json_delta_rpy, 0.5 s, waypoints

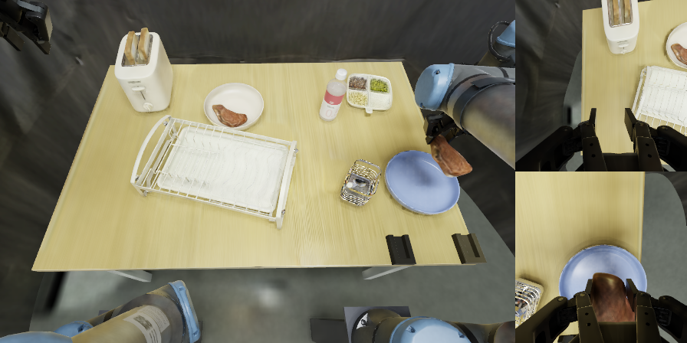R 482 -508 150, -1 -7 -100, -3 -100 7, 44. L 491 386 443, 27 17 -95, 0 -98 -18, 38. Camera 65 -11 745, 48 0 -88, -1 -100 0

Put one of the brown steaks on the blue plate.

{"right": {"position": {"x": -8.8, "y": -26.5, "z": -76.2}, "rotation": {"roll": 0.0, "pitch": -0.1, "yaw": -0.4}, "grip": 0.05}, "left": {"grip": 0.44}}
